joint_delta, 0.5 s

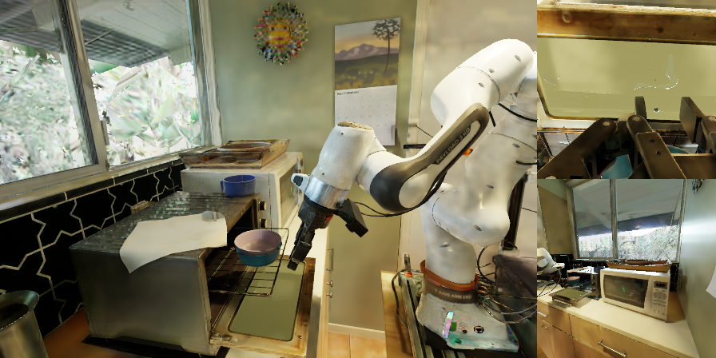R joints 17 -36 16 -163 0 151 22, 372 204 155, 39 6 -92, -17 99 -1, 36. Camera 214 749 498, 35 -91 -24, -93 -35 -5

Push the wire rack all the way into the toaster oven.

R369636575554402668571499
